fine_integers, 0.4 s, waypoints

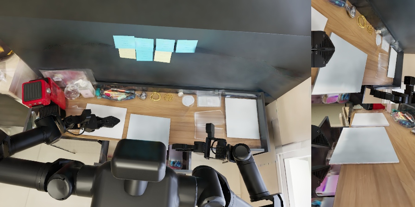R 197 -163 57, 6 80 -60, -4 -60 -80, 37. L 308 166 90, 27 -82 -50, -95 -31 0, 0. Camera 19 -48 1214, 34 1 -94, 8 -100 2
19742,-16263,5673,-22102,795,-378,3666,30770,16551,8981,18654,-13555,10772,0

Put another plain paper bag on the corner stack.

19631,-16482,3600,-22116,727,-351,3810,30786,16571,8980,18641,-13572,10776,0
